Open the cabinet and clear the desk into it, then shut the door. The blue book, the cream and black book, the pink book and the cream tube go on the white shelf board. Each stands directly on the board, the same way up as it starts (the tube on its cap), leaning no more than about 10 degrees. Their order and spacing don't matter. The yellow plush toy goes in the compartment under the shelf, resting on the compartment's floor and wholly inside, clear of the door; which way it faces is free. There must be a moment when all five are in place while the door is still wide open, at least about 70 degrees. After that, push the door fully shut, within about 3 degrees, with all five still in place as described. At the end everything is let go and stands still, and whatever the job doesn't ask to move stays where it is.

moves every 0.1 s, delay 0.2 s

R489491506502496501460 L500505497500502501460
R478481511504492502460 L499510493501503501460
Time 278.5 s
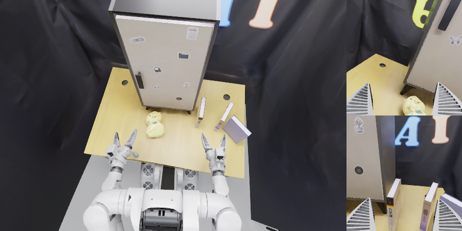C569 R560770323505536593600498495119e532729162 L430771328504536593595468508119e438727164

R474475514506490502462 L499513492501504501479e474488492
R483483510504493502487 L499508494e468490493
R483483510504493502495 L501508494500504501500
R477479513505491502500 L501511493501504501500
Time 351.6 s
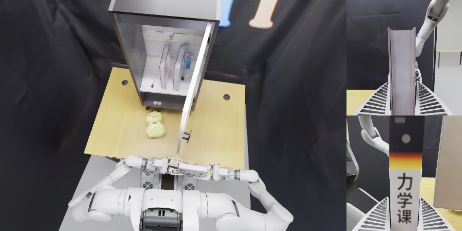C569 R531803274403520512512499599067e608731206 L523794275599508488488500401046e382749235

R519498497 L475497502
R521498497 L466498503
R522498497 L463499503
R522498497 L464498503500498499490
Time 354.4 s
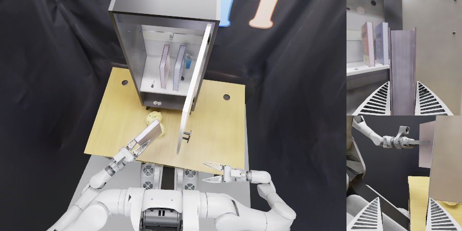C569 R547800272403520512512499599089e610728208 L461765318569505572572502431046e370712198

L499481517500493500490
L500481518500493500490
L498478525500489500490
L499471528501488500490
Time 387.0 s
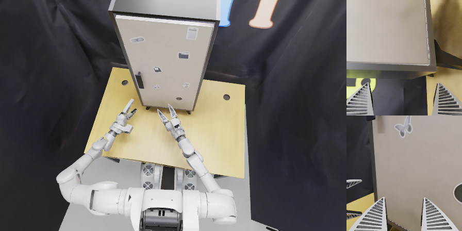C569 R484786373456518588589499545069e557770220 L431805389547511588500599488119e373731262

done
